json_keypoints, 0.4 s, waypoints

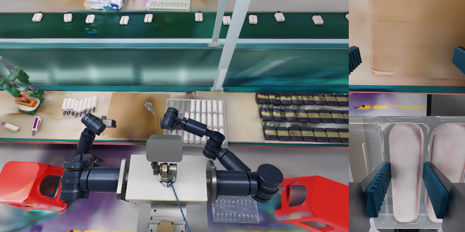R 388 -7 47, 6 0 -100, -3 -100 0, 31. L 396 438 95, 31 2 -95, 1 -100 -2, 92. Camera -129 -46 1243, 47 3 -88, 3 -100 -2
{"right": {"points": [381.5, -6.0, 167.1, 389.3, 18.9, 47.2, 387.6, -32.0, 47.3]}, "left": {"points": [358.9, 435.1, 208.8, 396.1, 381.8, 93.5, 395.1, 493.4, 95.7]}}

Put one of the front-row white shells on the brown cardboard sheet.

{"right": {"points": [382.4, -6.8, 166.5, 389.4, 6.4, 46.7, 388.5, -19.9, 46.6]}, "left": {"points": [360.7, 433.3, 210.0, 397.7, 380.1, 94.6, 396.8, 491.7, 96.9]}}
